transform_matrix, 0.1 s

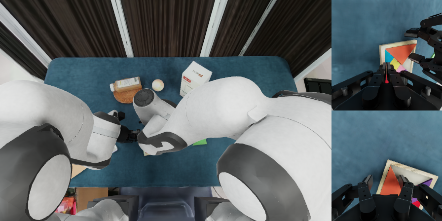R 383 63 27, 0 -7 -100, -84 -54 4, 54. L 329 132 29, 2 -60 -80, 20 -78 59, 2. Camera 123 11 856, 40 0 -92, 2 -100 0
right matrix: 0.538 -0.843 -0.002 0.383 -0.841 -0.536 -0.065 0.063 0.054 0.036 -0.998 0.027; gripper: 0.054
left matrix: 0.979 0.204 0.018 0.329 0.174 -0.781 -0.600 0.132 -0.109 0.590 -0.800 0.029; gripper: 0.002

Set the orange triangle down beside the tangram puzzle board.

right matrix: 0.537 -0.843 -0.006 0.383 -0.843 -0.537 -0.038 0.074 0.029 0.026 -0.999 0.043
left matrix: 0.979 0.204 -0.026 0.326 0.150 -0.795 -0.587 0.133 -0.141 0.571 -0.809 0.002; gripper: 0.000
